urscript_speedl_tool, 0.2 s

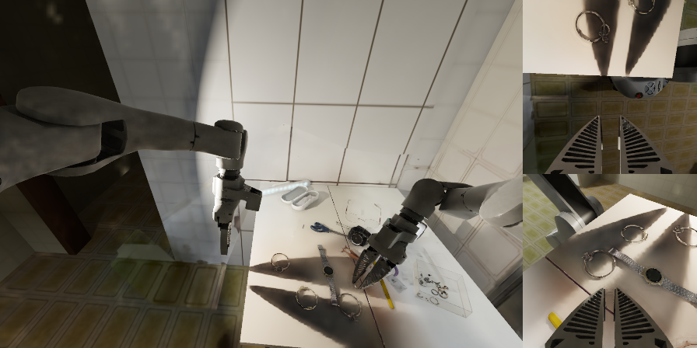R 306 630 367, -51 80 -32, -55 -1 84, 15. L -109 549 434, -10 97 -22, -2 -23 -97, 29. Base. Camera 648, 0 54 84, 100 -1 0

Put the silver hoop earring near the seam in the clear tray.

speedl(in_tool([-0.003, -0.008, -0.003, 0.02, -0.01, 0.01]), a=5) # right
rq_move(233) # right
speedl(in_tool([0.000, 0.000, 0.000, 0.00, 0.00, 0.00]), a=5) # left
rq_move(193) # left
set_base([0.000, 0.000, 0.00])
